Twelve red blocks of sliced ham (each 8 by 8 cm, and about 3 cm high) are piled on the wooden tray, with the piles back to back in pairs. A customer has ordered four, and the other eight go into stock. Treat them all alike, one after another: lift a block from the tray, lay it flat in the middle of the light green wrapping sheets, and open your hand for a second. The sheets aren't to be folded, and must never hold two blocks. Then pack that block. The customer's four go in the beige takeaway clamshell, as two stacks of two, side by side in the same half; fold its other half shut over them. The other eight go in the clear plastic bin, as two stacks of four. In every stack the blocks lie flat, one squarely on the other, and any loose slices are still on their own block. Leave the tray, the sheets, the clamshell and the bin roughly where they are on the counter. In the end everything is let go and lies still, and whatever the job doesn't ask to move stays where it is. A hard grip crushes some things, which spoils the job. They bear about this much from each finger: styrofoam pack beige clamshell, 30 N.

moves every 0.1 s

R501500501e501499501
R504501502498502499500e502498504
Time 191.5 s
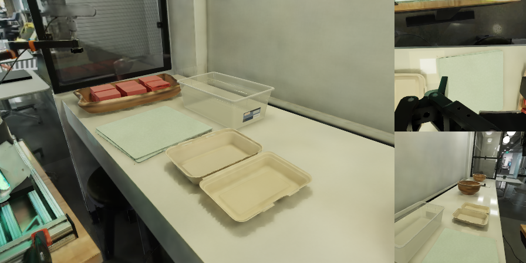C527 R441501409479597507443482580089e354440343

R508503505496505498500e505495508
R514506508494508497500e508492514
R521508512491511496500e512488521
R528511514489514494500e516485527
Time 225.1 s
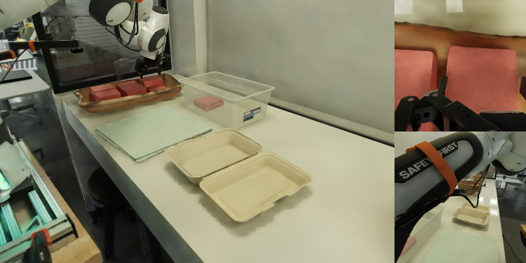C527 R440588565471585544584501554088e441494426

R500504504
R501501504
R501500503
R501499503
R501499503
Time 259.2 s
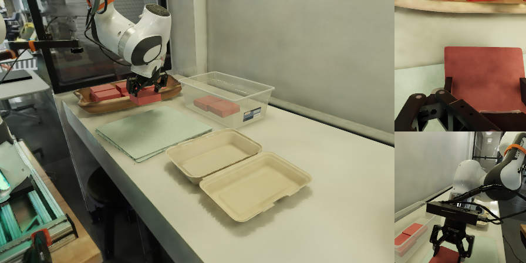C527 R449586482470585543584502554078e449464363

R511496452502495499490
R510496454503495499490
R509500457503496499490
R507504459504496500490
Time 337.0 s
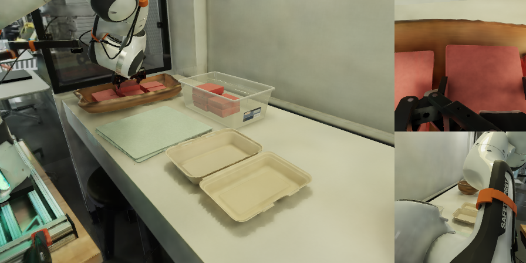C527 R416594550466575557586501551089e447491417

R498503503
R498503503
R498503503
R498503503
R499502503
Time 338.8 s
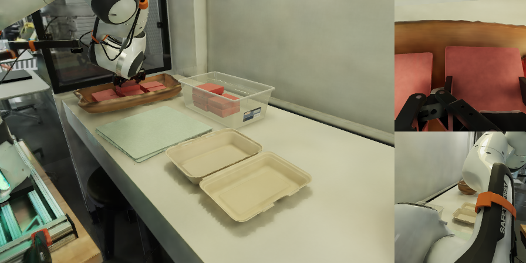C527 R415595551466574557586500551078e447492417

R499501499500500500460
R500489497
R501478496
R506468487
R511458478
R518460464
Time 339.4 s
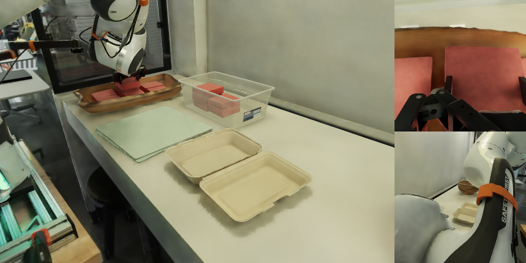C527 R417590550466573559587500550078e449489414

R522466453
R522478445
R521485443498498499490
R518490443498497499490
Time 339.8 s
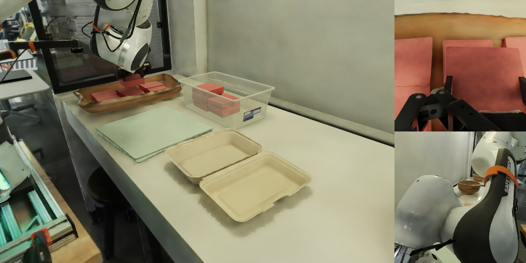C527 R425585538467573560587500549078e453484402

R517491444498497499490
R516491445498497499490
R515490446498497499490
R515490447499497499490
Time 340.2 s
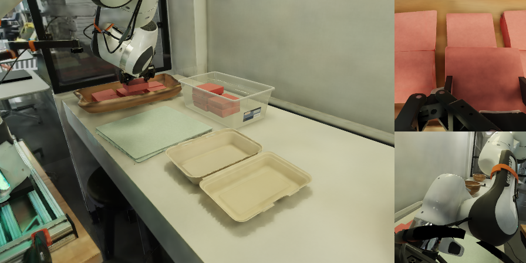C527 R432586524466573559587501549078e457482389

R515491447499496499490
R515492446499496498490
R515492447499496499490
R514492448499495499490
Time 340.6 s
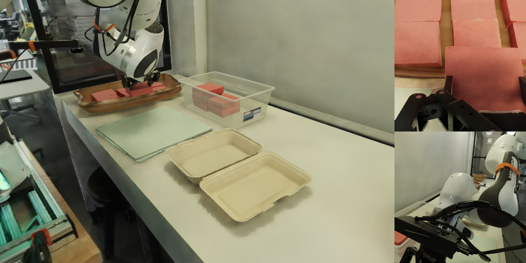C527 R437586512466574559587501549078e459482377

R513492448499495499490
R513492450500495499490
R512493450500495499490
R512493451501494500490
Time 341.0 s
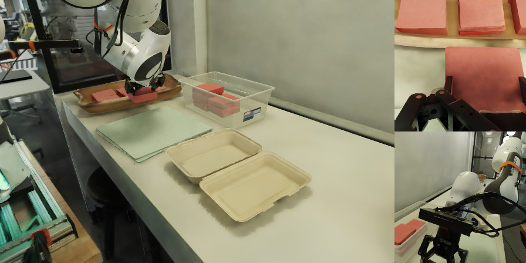C527 R444588495466575556586500552078e458481362

R511493452501494500490
R511492453502494501490
R511492454502495501490
R511492455503495501490
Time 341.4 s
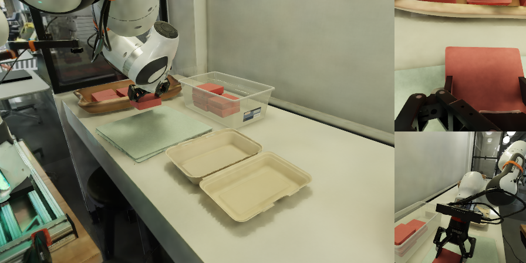C527 R450589481464576554584501554078e456482348

R511494456503495501490
R511495456503495501490
R510496458503495501490
R508501463503495501490
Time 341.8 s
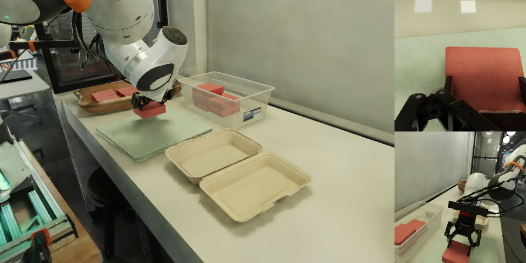C527 R455592467463576554583501556078e452484336

R506504471503495501490
R503506478503496500490
R500503487503496500490
R498505492502497500490
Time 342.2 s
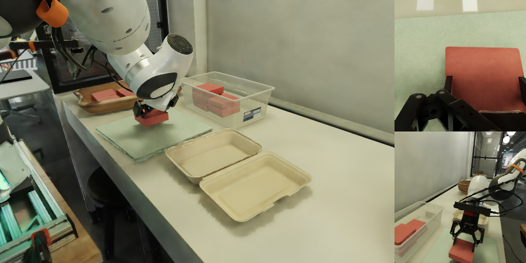C527 R457595460462575554582501557078e450487331

R498505495502497500490
R500506496502497500490
R501506497502497500490
R502505498502498500490
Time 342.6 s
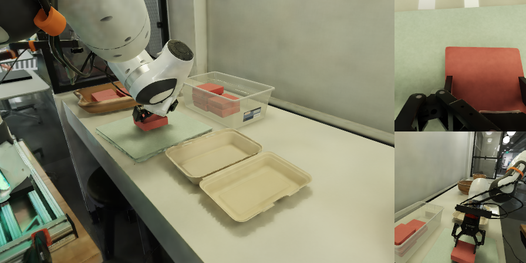C527 R456598458461575553581501558078e450488330

R502505500
R502505501
R502505503502498500490
R502503504502498499490
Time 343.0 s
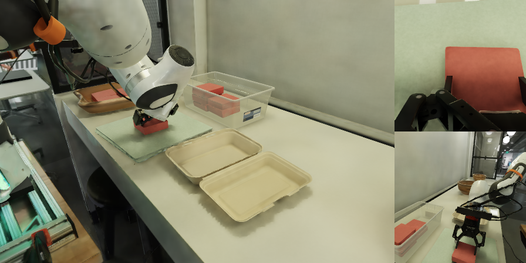C527 R456601457460575553582502558078e450490330

R502500505502498499490
R502498505502498499490
R502497504
R502497504
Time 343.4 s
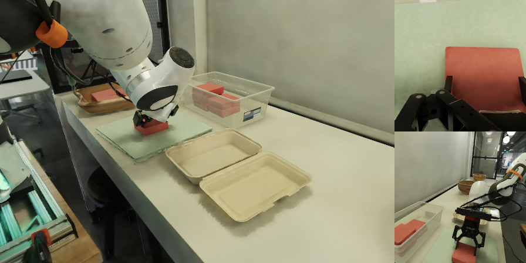C527 R456602457460575553581502558078e450491330

R502496504
R502496504
R501496503
R501496502
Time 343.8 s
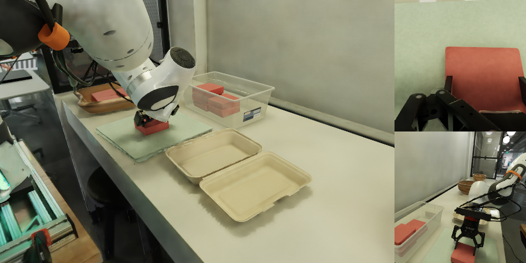C527 R457602458460574554581500559078e451491330

R500497501
R500497500
hold
hold
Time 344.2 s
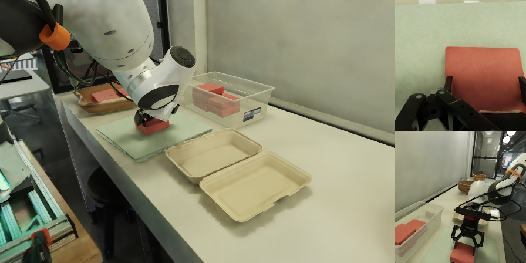C527 R457601459460574554580499559078e451491330

R499500498
R499500498
R499500498
R499500498
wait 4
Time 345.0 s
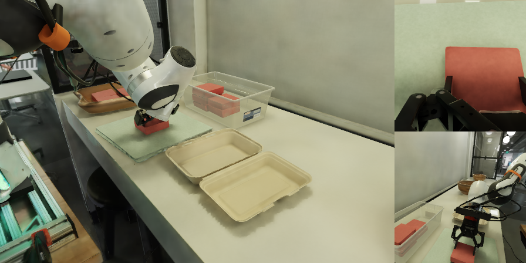C527 R457601458460574554580500560078e451491330

hold
hold
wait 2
R499499500500500500514
R499499500500500500511
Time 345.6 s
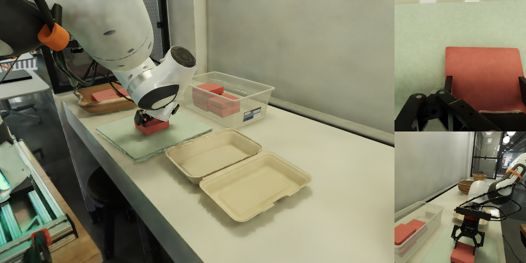C527 R457601458460574554580500559078e451491330

R499499500500500500511
R499499500500500500510
R499500499497500498500
R499502498493500496500
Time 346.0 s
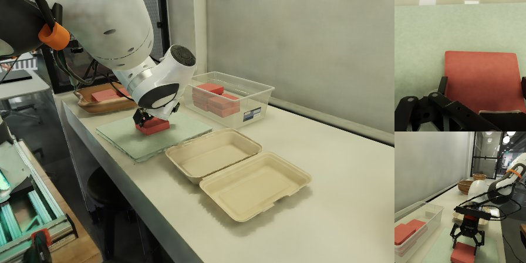C527 R457600459460574554580500560089e451490330

R500504497487500492500
R501506496482500487500
R504506496478500483500
R506507495477500480500
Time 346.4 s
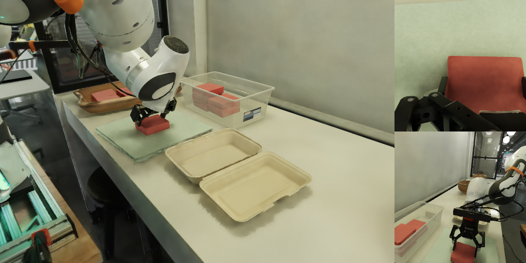C527 R455601460464582545580503559089e452482339

R508507493476499479500
R511506491477499478500
R513504490477500478500
R514503491478500478500
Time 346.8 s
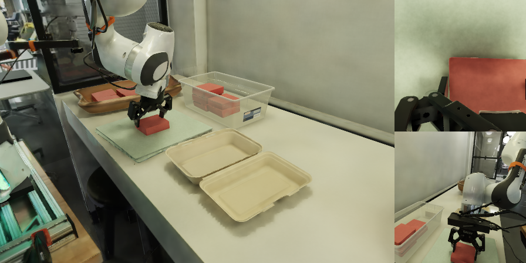C527 R454603459476594525580504560089e450467358

R514502491479500478500
R514502492479500479500
R514501492482499481500
R514500493485499484500
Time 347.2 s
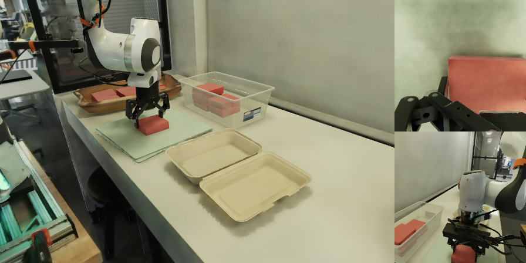C527 R455604458491599507581503559089e444457374

R513499495490499488500
R513499496494499491500
R512499497497499494500
R512499498498500495500
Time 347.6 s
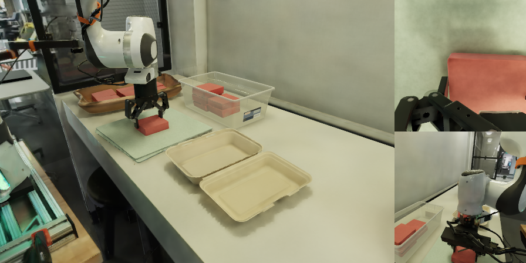C527 R455604457495600501581503559089e441455379

R511499498498499495500
R511499499499499495500
R509498501499499495460
R506498503500500497460
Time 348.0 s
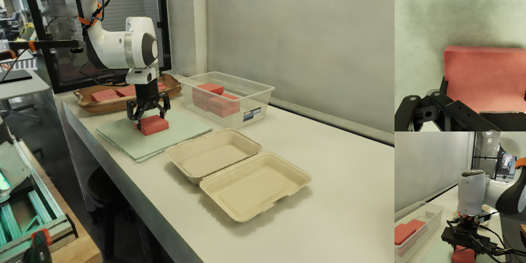C527 R457604456499600500580501559082e441454380

R503498503500500498460
R501499502500500499460
R501499501501500500460
R501500501501500500460
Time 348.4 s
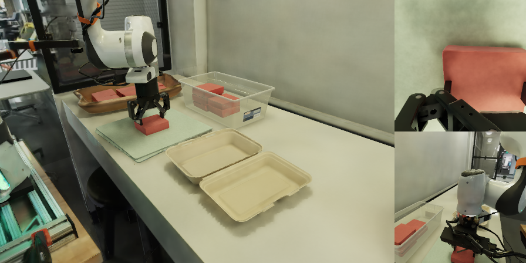C527 R458604457500600499580500559079e440454381

R500489501
R500478501
R499464501
R497453498
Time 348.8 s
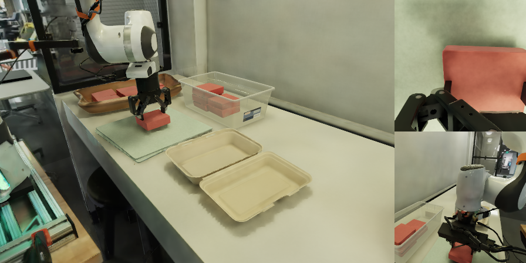C527 R459599459501600501581498559079e437451379

R497449493
R497448490
R502452491498498501490
R507455494498498501490
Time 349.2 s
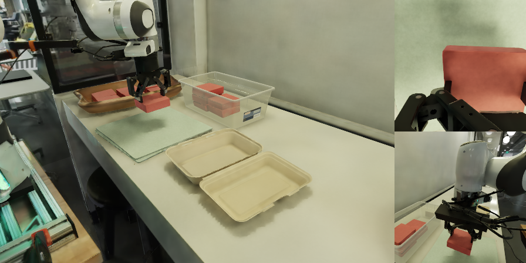C527 R461584460501600502581498558079e428443375

R517463500498498502490
R525469507498498502490
R533477515499498503490
R537484521501499504490
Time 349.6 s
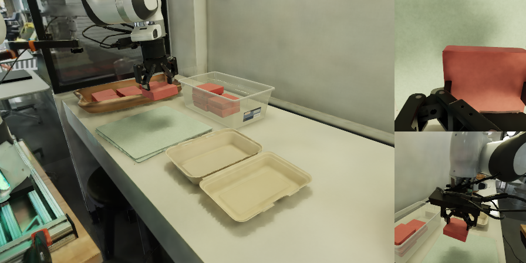C527 R469575461505600499581497559078e424441375

R537490525502499505490
R537497528502498506490
R539501529502498507490
R540503529501498506490
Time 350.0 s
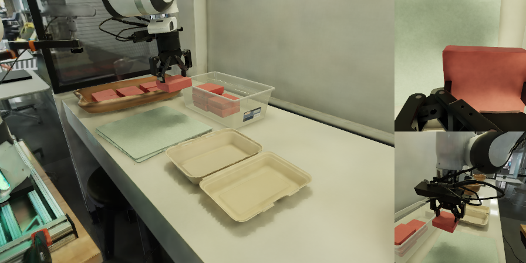C527 R481571467505600499582496558078e430445377

R541505529501498506490
R542505529501497506490
R542506528501497506490
R543506527501497506490
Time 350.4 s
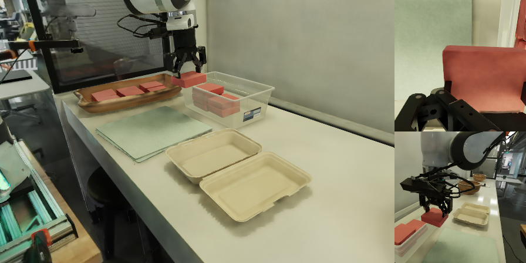C527 R493571474504600499581497558078e439452380

R544506527501498505490
R544507526501498505490
R544507526500498505490
R543507525500498505490
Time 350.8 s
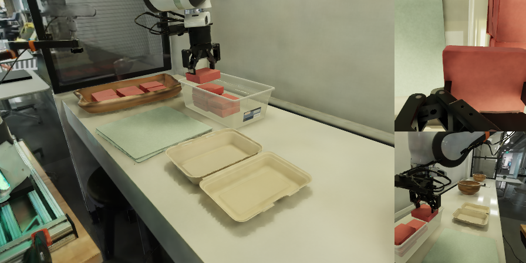C527 R506570481504600500581497558078e445460385

R540508523500498505490
R532509519500498505490
R527510515500498505490
R523511511500498505490
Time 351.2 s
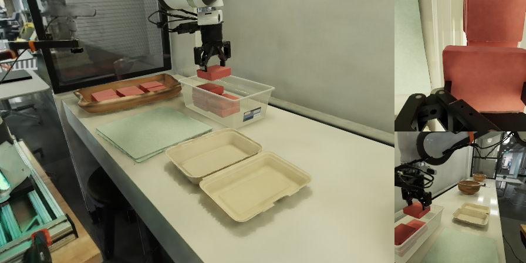C527 R515569487504600500582497558078e449467391

R520510508500498505490
R518510506500498505490
R514510503500497505490
R512511502500497504490
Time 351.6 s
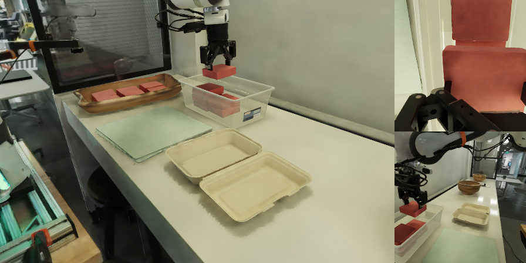C527 R519569490503600500581497558078e451472394

R511511501500498504490
R511512501499498504490
R511512501499498504490
R508512500499498504490
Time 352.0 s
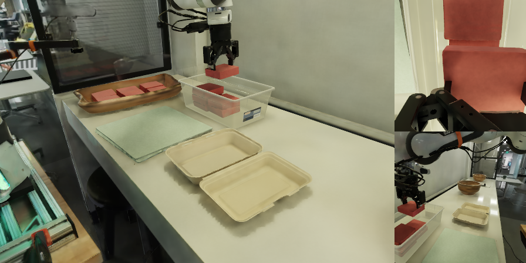C527 R522570492504600500581497558078e451474396

R506511498500498505490
R504511496500498505490
R503510494499498504490
R501510494499498504490
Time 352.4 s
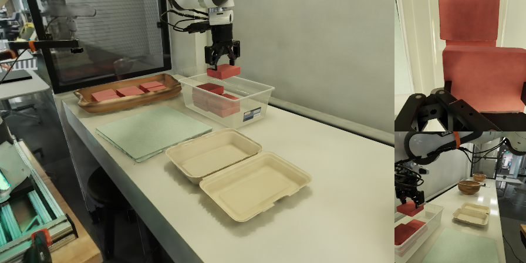C527 R523570492503600500581497558078e452476397

R500510494499498504490
R500509496500498504490
R500506498500499503490
R500503500
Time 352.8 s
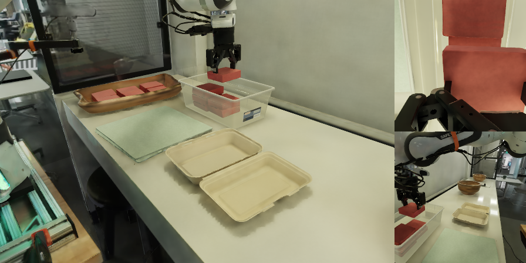C527 R523572491501600499580500559078e453478397

hold
R498498502
R497497502
R496498501
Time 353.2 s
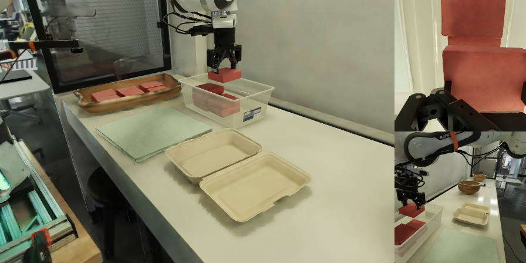C527 R524573491500600499580500559078e453479398

R497498500
R498499499
R499499499
R499499498
R499499498
R500509498
R501519498
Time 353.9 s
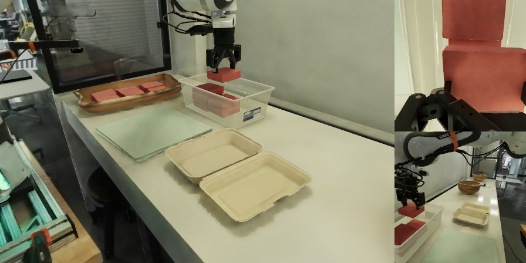C527 R523573492500600500581500559078e453479398

R502529498
R502535498
R504535500
R505531502
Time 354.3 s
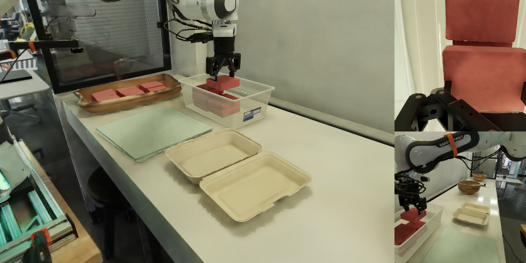C527 R522580490497600499581503559078e454482398

R506525503501499497490
R506521503501499496490
R507518503501499495490
R507516503501499495490
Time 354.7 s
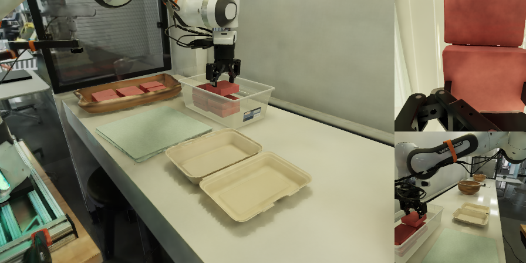C527 R522585490496600500581504559078e455484398

R506515502500499495490
R505516502500499496490
R504516501500499496490
R505513502500499495490
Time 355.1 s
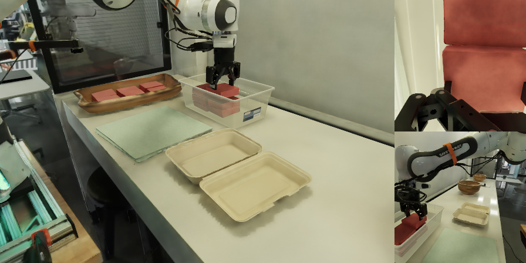C527 R521588490496600499581504559078e455485398

R506511502501499495490
R506508502501499495490
R505507502500499496490
R505507501500499496490
